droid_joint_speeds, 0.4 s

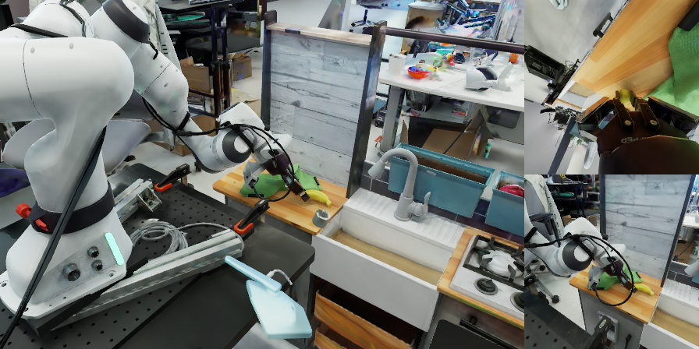R joints 53 85 -42 -104 42 174 44, 620 -61 26, 31 -55 -78, 69 69 -21, 25. Camera -227 -594 722, 66 54 -53, 63 -77 0

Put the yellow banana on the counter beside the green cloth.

[-0.01, 0.00, 0.00, 0.01, -0.01, 0.00, 0.01, 1.00]
